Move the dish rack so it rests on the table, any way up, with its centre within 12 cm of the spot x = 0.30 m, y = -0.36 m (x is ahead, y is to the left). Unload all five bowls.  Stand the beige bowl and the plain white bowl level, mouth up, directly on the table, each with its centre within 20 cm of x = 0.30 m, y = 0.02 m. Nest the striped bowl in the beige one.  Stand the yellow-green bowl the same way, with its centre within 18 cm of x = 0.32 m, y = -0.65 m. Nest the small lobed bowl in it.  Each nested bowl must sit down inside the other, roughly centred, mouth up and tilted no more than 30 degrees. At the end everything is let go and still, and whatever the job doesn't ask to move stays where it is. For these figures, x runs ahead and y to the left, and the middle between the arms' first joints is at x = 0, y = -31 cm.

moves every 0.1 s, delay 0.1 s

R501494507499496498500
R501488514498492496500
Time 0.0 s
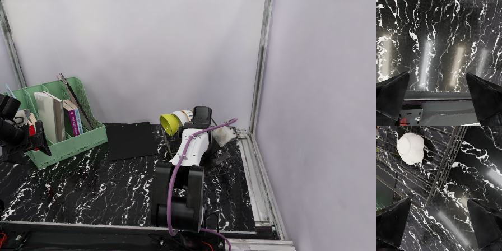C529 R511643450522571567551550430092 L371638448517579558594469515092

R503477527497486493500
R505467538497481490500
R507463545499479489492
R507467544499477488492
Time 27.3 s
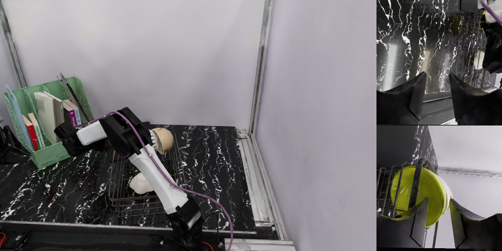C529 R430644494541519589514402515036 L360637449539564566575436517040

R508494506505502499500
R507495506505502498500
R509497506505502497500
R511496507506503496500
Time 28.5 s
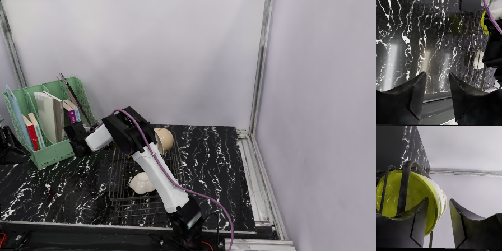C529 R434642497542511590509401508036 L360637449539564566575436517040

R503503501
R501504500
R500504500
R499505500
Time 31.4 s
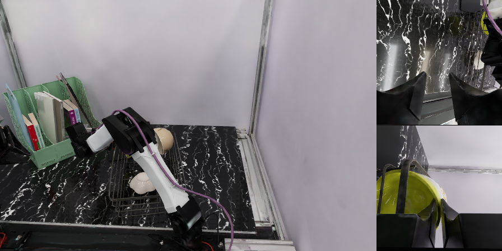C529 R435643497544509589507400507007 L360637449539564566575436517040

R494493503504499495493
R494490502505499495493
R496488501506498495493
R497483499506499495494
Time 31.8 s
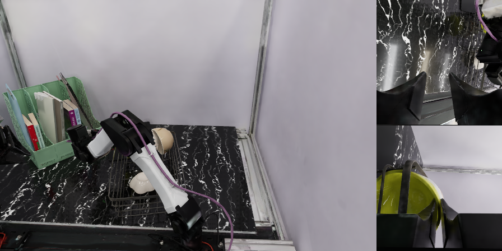C529 R434643497545503589500400504007 L360637449539564566575436517040

R498479497506499494494
R497473497505499494494
R496467496504499494494
R497461497504499497494
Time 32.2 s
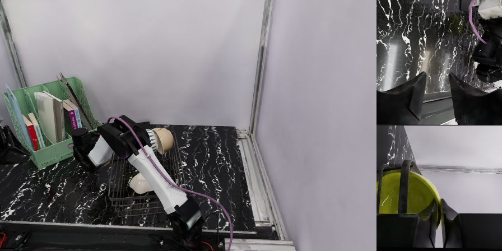C529 R434641496545497589493400500007 L360637449539564566575436517040

R497457498503500499494
R497449500503499500494
R495438501503498501494
R496439502504498503494
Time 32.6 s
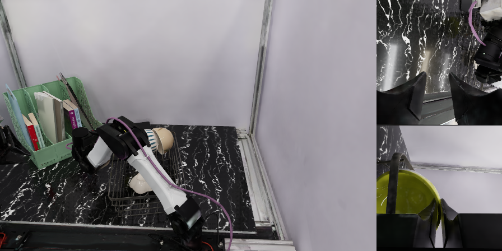C529 R434638495546496589488401502007 L360637449539564566575436517040

R495440503505497504494
R496442503505497505494
R495444503506496505494
R494445503506496506494
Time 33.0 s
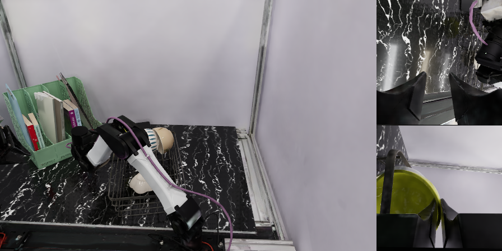C529 R434637495548497588486401504007 L360637449539564566575436517040

R494445503506495506494
R495449503506495507494
R498464502505496505494
R499487501
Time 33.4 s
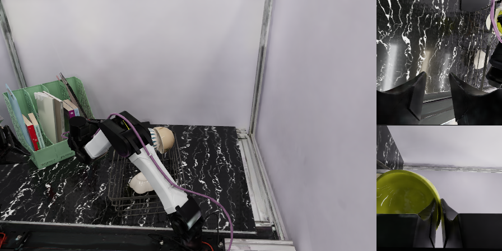C529 R432624495545494589492400498007 L360637449539564566575436517040

R499509501
R500519501497501497494
R500519501497501497494
R500518501497501497494
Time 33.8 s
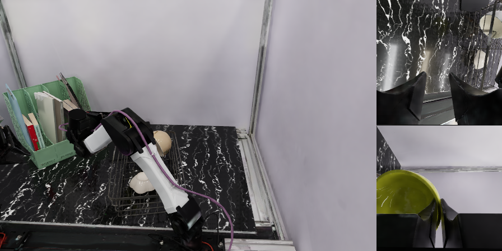C529 R432618495544493590494400495007 L360637449539564566575436517040

R500517500498501498494
R500516500
R501512500
R502505499
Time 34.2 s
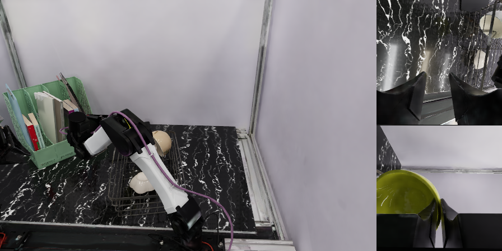C529 R432622496543494590491400497007 L360637449539564566575436517040

R503504499
R503503499
R503503499
R502503499
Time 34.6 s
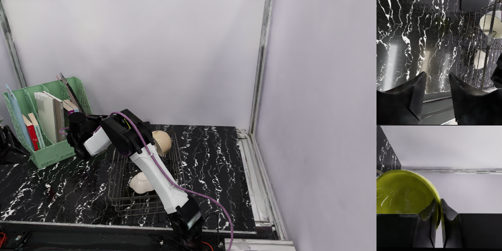C529 R431622496543493590491400497007 L360637449539564566575436517040

R502503499
R502503499
R502503499
R501503500
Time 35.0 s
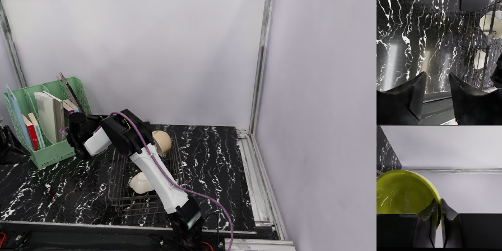C529 R432622496543493590492400497007 L360637449539564566575436517040

R502493500
R502483501
R517471510501497503494
R532458519502494507494
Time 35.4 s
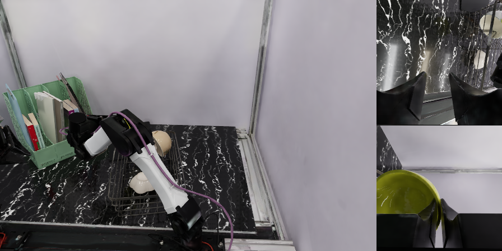C529 R432622496543494590492400497007 L360637449539564566575436517040

R545455524503493511494
R552455527503493514494
R545458524503490516494
R523464514503488513494
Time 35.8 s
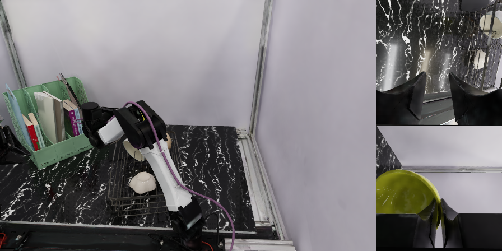C529 R447617502544497590498400498007 L360637449539564566575436517040

R519468511502487514494
R522470510502487515494
R532472512500488517494
R531468510502491516494
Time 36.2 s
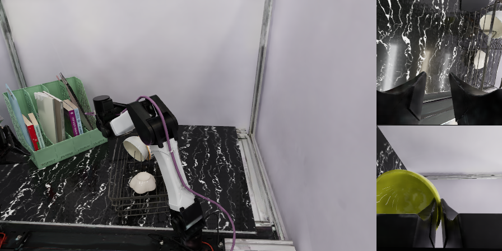C529 R457618507535506594509400503007 L360637449539564566575436517040

R532468508501493517494
R530472505501492518494
R533477504499492519494
R526476502500493516494
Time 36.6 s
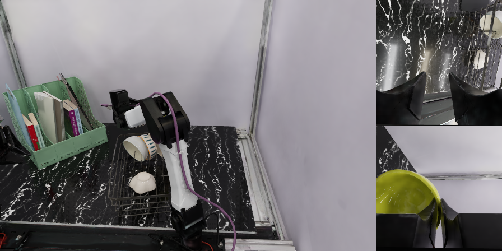C529 R470618510531515594522403509007 L360637449539564566575436517040

R530476501500495517494
R529481499498495517494
R534485498497495519494
R525483497499496515494
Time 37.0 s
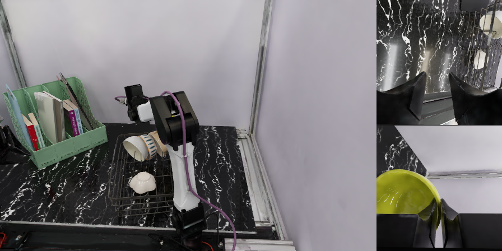C529 R482620510529526592536408515007 L360637449539564566575436517040

R525486495499497516494
R523486494499497517494
R526484493499497519494
R531487490498499520494
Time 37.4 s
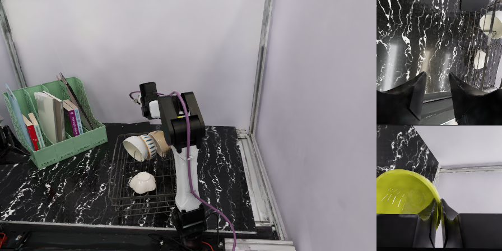C529 R491625509527536589546414521007 L360637449539564566575436517040

R532489489498500520494
R526488489499500519494
R523488488499500520494
R523488487500501520494
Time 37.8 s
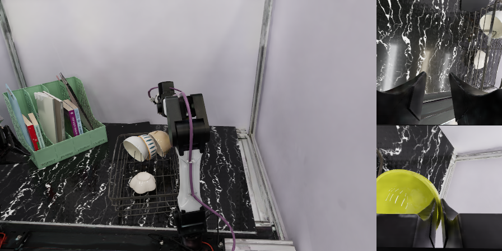C529 R504631504525551583561426527007 L360637449539564566575436517040

R519486488501501519494
R519488486501502519494
R519489486501502520494
R514487488503502517494
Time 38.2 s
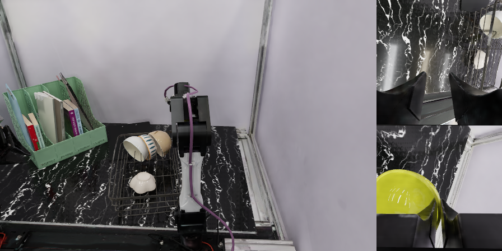C529 R515639497521563575577442528007 L360637449539564566575436517040

R516489487503503518494
R515490486503504519494
R510487490504502516494
R513489487504504517494
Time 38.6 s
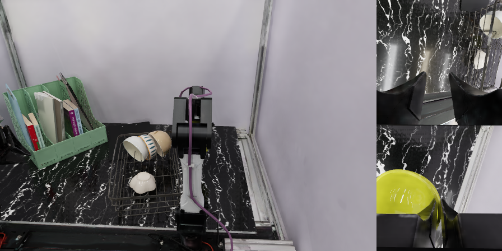C529 R523645490517572568588458523007 L360637449539564566575436517040

R511491486503505518494
R506487490505503516494
R509489488504505517494
R508492487504505518494
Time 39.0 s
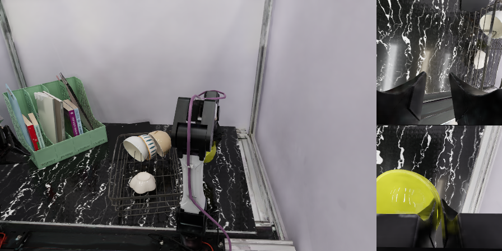C529 R528650483513577562595472516007 L360637449539564566575436517040

R503489491506503515494
R506492488505505516494
R505494487505506517494
R501488494507503514494
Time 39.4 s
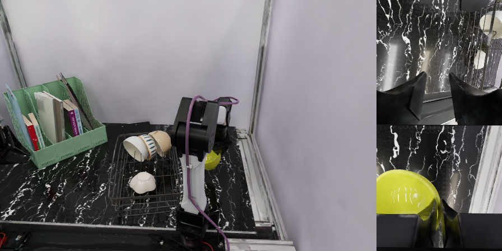C529 R532657475506582557599490505007 L360637449539564566575436517040

R503491490506505516494
R502493489506506517494
R502500485506508521494
R503505483505510521494
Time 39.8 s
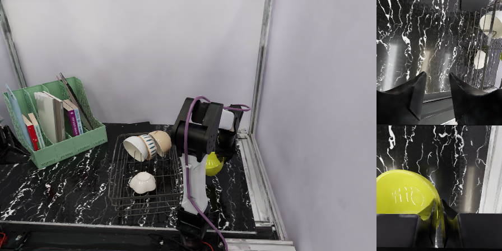C529 R535661469501584554600503494007 L360637449539564566575436517040

R498498493507505516494
R494498504509501511494
R492499512510498507494
R494498514510496504494
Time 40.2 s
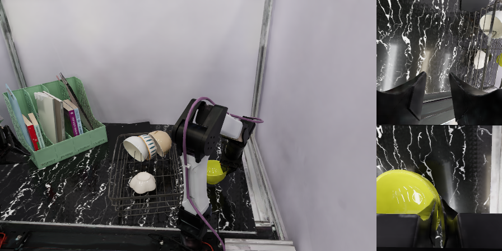C529 R537667461495585553597518481007 L360637449539564566575436517040

R496499515510496502494
R499497518510496501494
R500496518511496500494
R500495518510496500494
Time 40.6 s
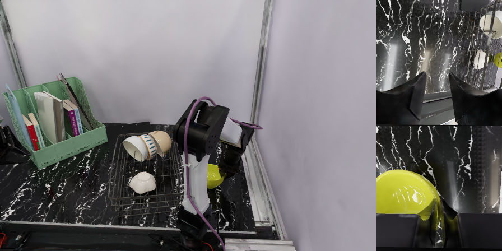C529 R535672460493585552596520481007 L360637449539564566575436517040

R500494518511496500494
R500494517510496500494
R500497515508496500494
R500499513507496500494
